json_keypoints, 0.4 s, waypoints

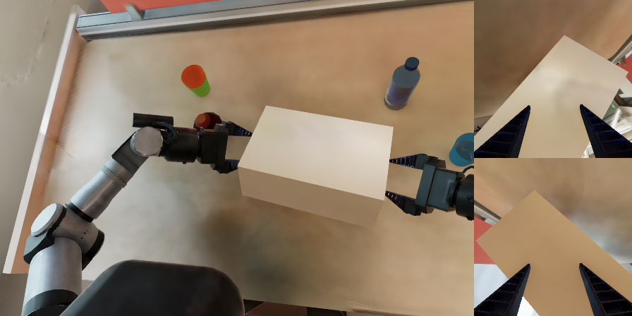R 376 -318 157, 39 74 -55, -91 20 -37, 70. L 449 21 155, 16 -79 -60, 86 -19 48, 72. Camera 159 -167 993, 29 25 -92, 7 -97 -24
{"right": {"points": [329.1, -406.5, 222.9, 416.7, -327.2, 173.0, 334.5, -308.8, 140.0]}, "left": {"points": [429.8, 115.3, 226.0, 488.2, 12.2, 176.4, 409.7, 29.4, 132.7]}}

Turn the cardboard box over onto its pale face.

{"right": {"points": [326.6, -388.5, 231.8, 408.5, -302.2, 184.2, 325.0, -285.7, 155.3]}, "left": {"points": [413.4, 128.8, 236.8, 468.3, 23.1, 189.2, 388.0, 38.1, 149.7]}}
